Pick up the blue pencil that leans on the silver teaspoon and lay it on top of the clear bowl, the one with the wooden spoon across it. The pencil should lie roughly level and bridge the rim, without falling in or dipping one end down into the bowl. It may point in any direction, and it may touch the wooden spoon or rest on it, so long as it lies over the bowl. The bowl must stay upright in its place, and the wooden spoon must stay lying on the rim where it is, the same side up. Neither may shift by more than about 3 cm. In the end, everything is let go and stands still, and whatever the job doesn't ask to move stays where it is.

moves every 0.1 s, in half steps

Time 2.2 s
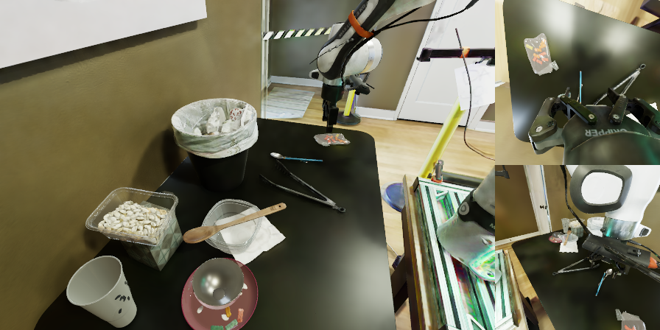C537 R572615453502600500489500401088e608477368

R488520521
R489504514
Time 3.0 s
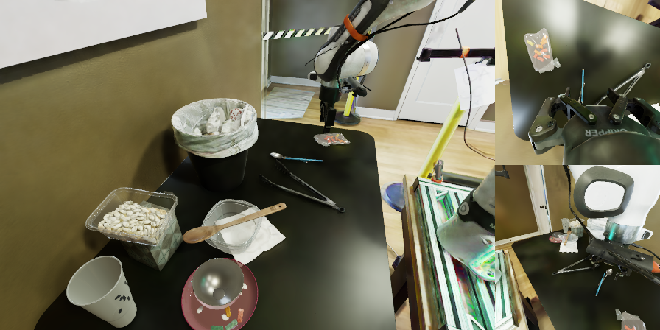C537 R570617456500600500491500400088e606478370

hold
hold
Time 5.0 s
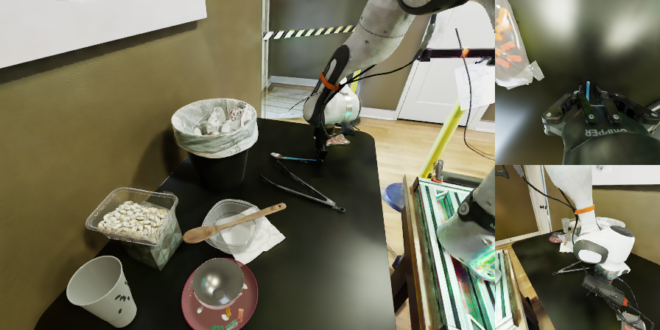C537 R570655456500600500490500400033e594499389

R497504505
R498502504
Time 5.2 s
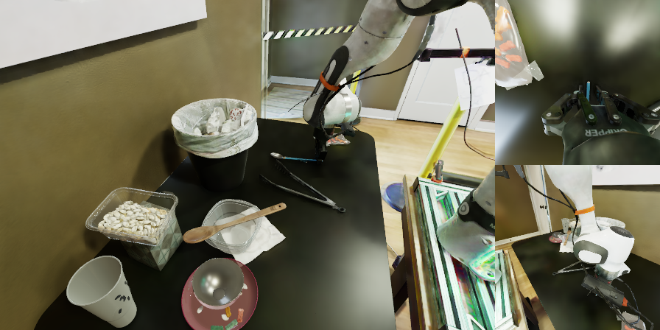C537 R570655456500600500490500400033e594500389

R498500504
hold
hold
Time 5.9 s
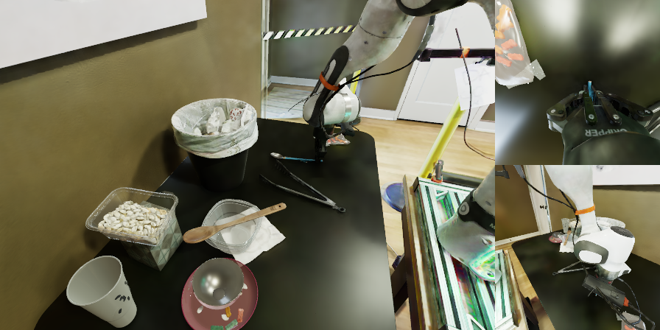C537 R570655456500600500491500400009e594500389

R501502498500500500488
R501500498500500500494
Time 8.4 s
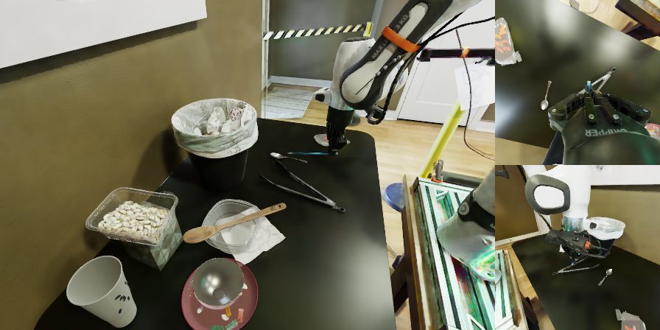C537 R566618414501600501503501400006e619469352

R413440340498480495494
R395454358499480493494
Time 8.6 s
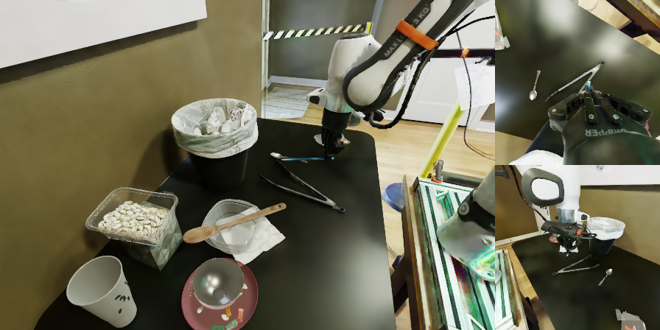C537 R558614403500600501510501400006e622468348

R385464375500478491494
R373478394501478489494
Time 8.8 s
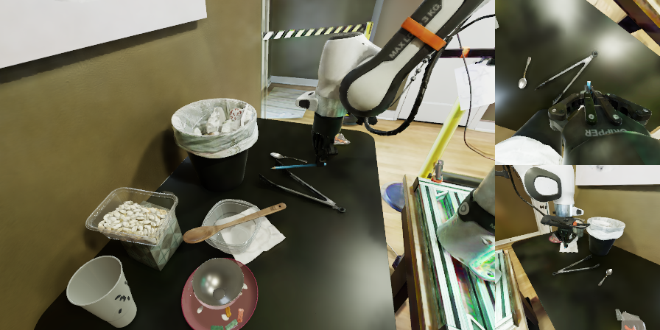C537 R549612392501600501517501401006e622468345

R361486411501478489494
R349498427501480489494
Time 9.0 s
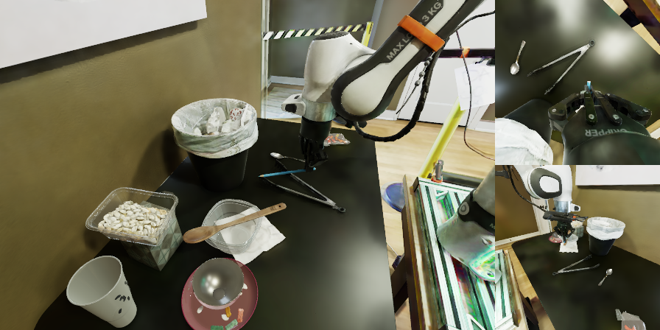C537 R539610385501600502525502403006e618468344

R342512437502482487494
R338524448500486487494
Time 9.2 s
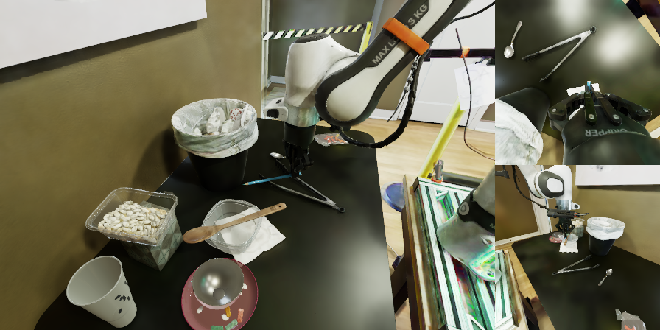C537 R527610379501600502531502405006e611470345

R338532455500488487494
R356538466502492487494
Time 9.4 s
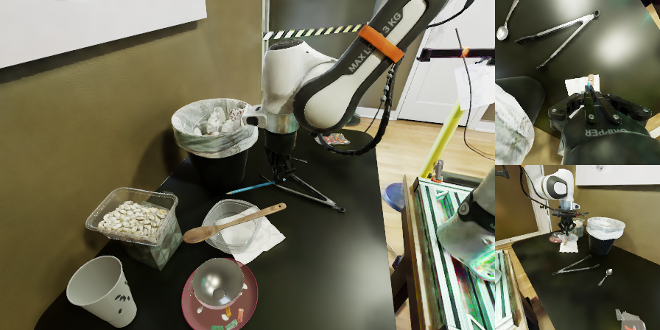C537 R515612375502600502536501407006e603473347

R374540472502494487494
R408536480503498490494
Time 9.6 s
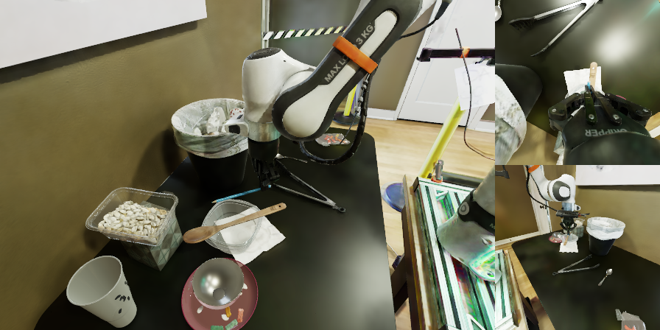C537 R506615372502600501538500408006e595477348

R434528484503502490494
R463516493504504491494
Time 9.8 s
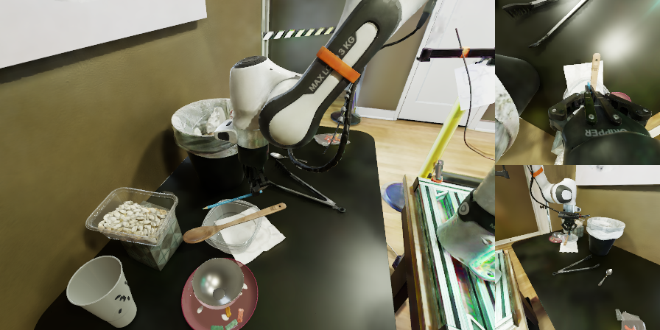C537 R501618371503600501539500408006e590480348

R484504501504506491494
R496496505504506491494
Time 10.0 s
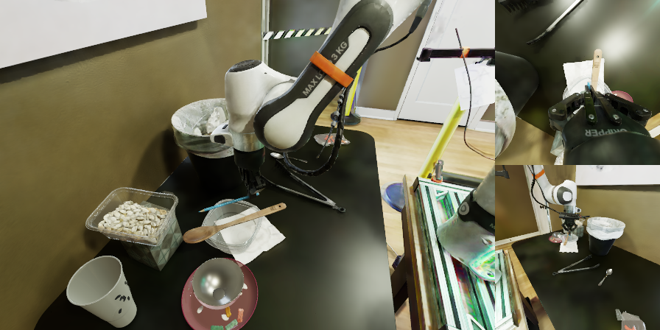C537 R499619370503600501539499408006e588481349

R502490505506506492494
R505490504506506492494
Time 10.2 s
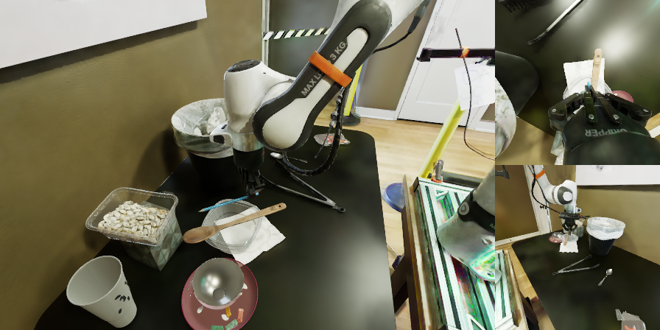C537 R499619370503600501539499408006e588481349

R505490504506506492494
R505492504505504494494
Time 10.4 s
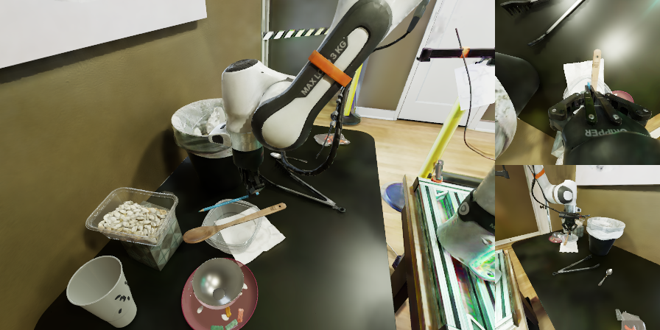C537 R499619370505600502538499408006e588481349

R504494506504502495494
R504498506
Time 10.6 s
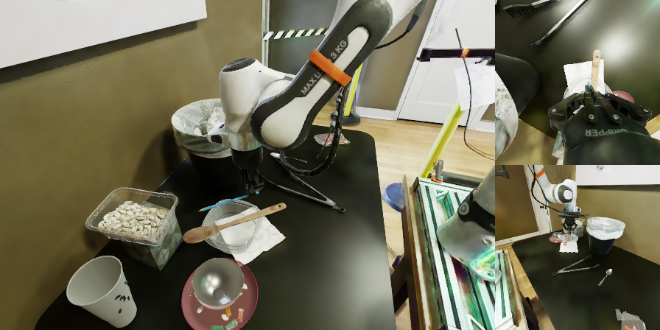C537 R500618370506600503538500407006e588481348

R503500504
hold
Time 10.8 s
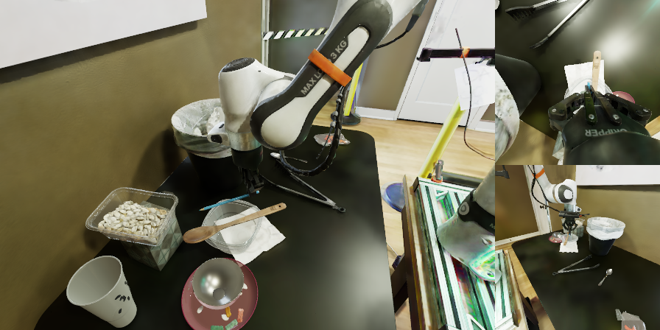C537 R500618371507600503537500407006e588481348

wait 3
R494512508
R485524517
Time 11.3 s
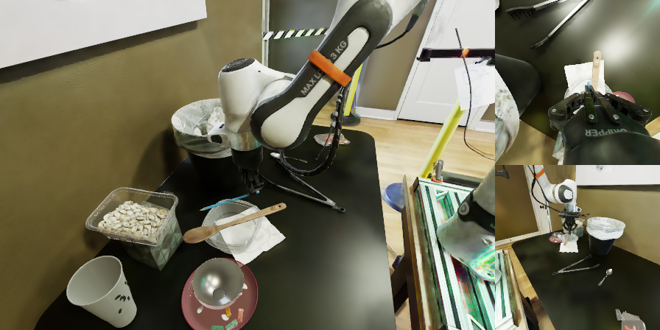C537 R500618371507600503537500407006e588481348

R481544522
R476560526
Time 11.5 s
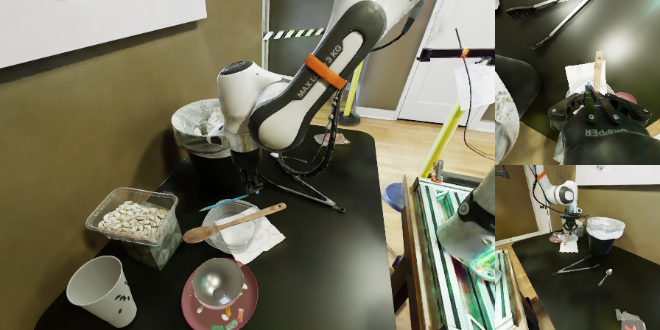C537 R499621372508600503537500407006e586483349

R477566520
R477564516
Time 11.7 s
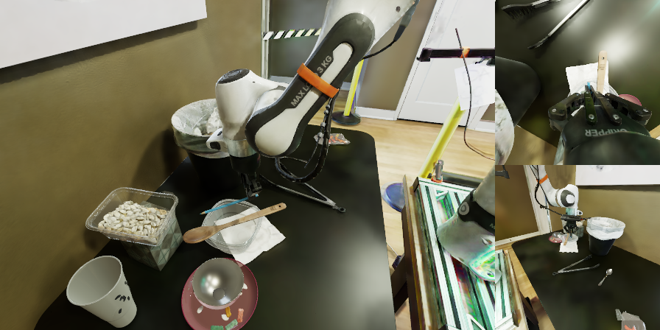C537 R499625373509600503536500407006e583485350

R479552512499496506494
R480538508499496506494
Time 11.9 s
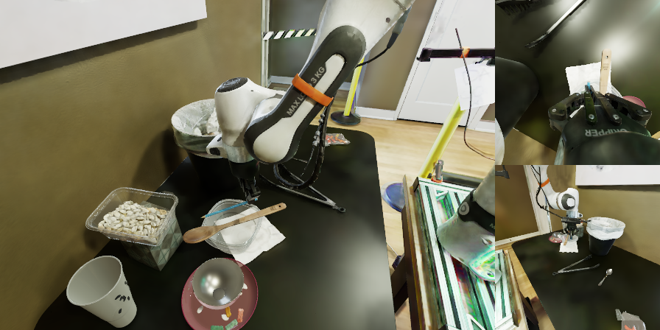C537 R498629374510599503537500407006e581487350

R483526507499496506494
R485518508499496506494
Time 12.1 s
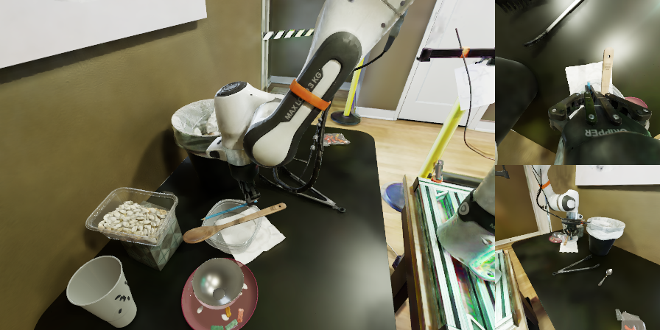C537 R498631374510599503537499407006e579488351

R486512506499496506494
R488510507499496506494
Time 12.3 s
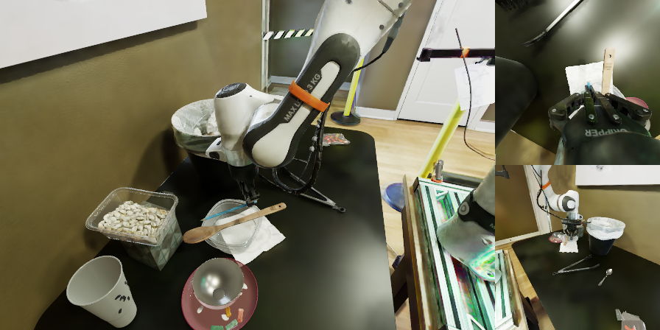C537 R498631374510599503537500407006e579489351

R488508507499498506494
R488508506499498506494
R488508506499498506494
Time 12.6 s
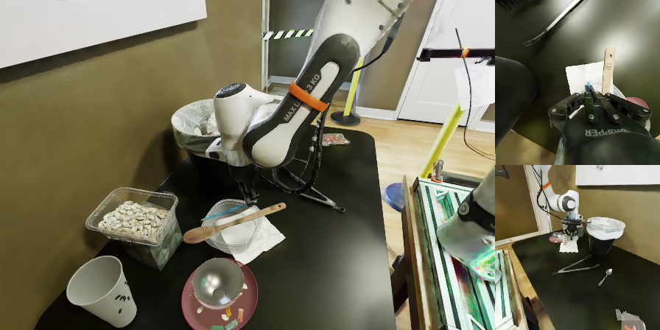C537 R498631374509599503537500407006e579489351

R488508506499498506494
R493506505497498505494
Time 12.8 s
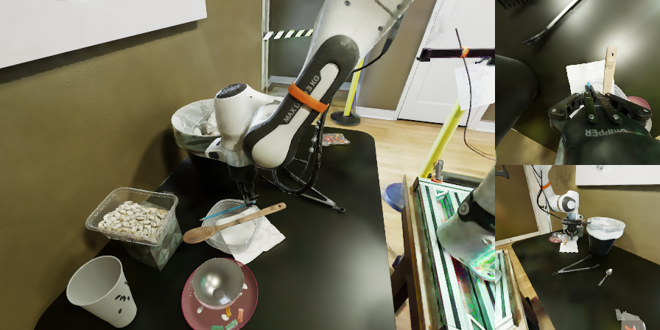C537 R497632374508600504537500407006e579489351

R496504505
hold
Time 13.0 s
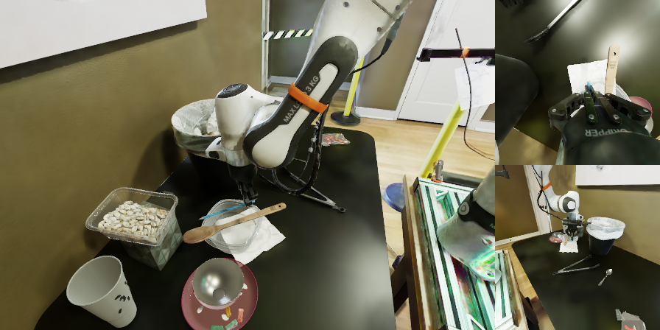C537 R496632375507600504537501407006e579489351

hold
R501502494
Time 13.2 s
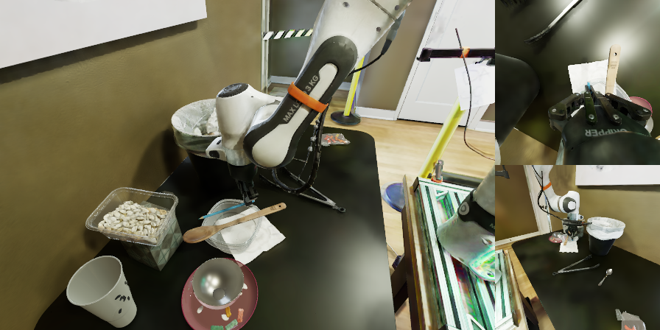C537 R496632376507600503538500407006e579489352

R501500494
R501500494
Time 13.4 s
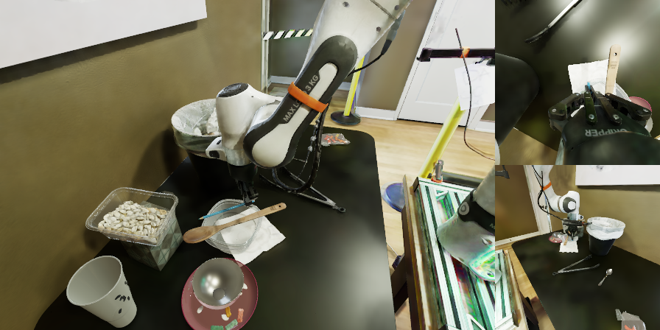C537 R496632375507600503538500408006e579489352

R501500494
R500500496
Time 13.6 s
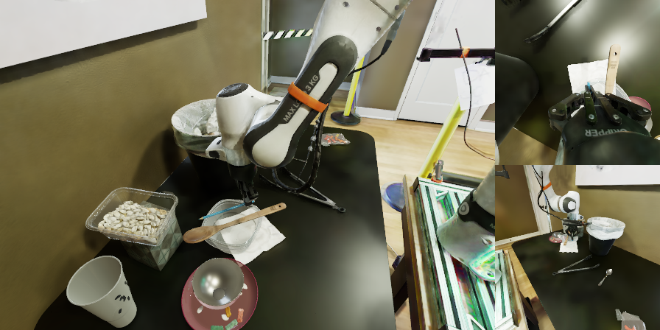C537 R496632375507600503538500408006e579489352

R502500496
hold
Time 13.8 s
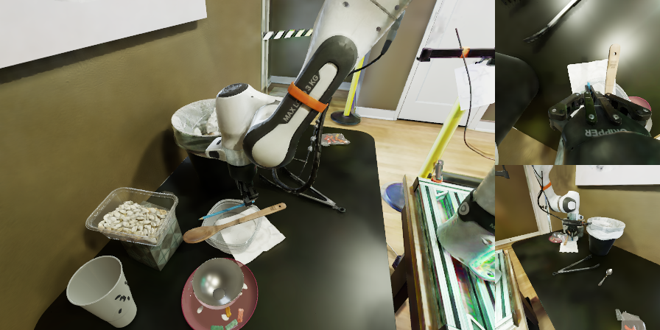C537 R496632375507600503538500408006e579489352

hold
hold
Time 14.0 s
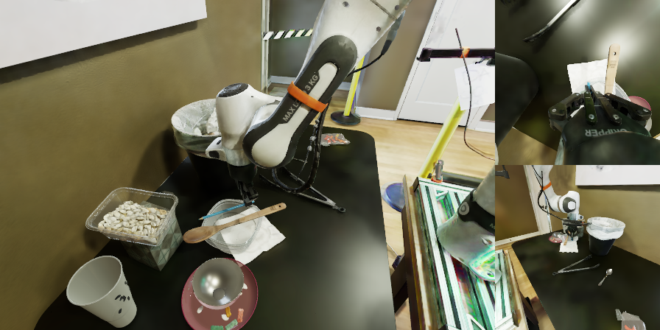C537 R496632375507600503538500407006e579489352

R503500499500500500520
R503500499500500500520
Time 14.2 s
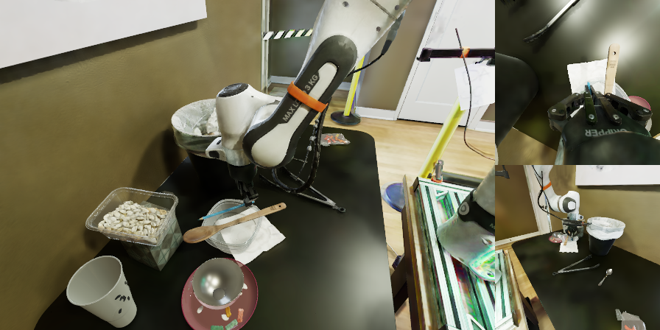C537 R496632375507600502538500407011e579489352

R503500499500500500519
R502500501502500501510
